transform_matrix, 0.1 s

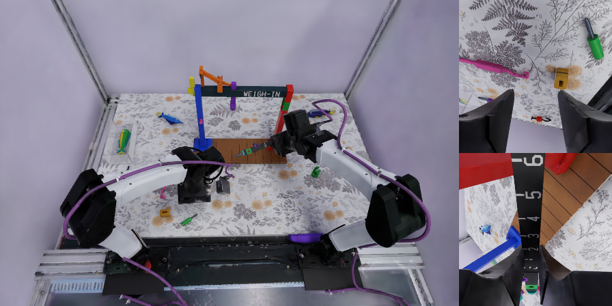R 355 -149 164, 67 7 -74, -68 -34 -65, 16. L 194 161 100, 19 6 -98, -98 -7 -20, 49. Camera -199 42 899, 57 -4 -82, -3 -100 2
right matrix: 0.296 -0.679 0.672 0.355 -0.939 -0.337 0.074 -0.149 0.176 -0.652 -0.737 0.164; gripper: 0.016
left matrix: 0.077 -0.978 0.194 0.194 -0.996 -0.067 0.059 0.161 -0.045 -0.197 -0.979 0.100; gripper: 0.049

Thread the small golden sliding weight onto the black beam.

right matrix: 0.297 -0.679 0.671 0.355 -0.939 -0.337 0.075 -0.149 0.175 -0.652 -0.737 0.164; gripper: 0.000
left matrix: 0.074 -0.996 0.049 0.169 -0.979 -0.063 0.195 0.198 -0.191 -0.062 -0.980 0.089; gripper: 0.050
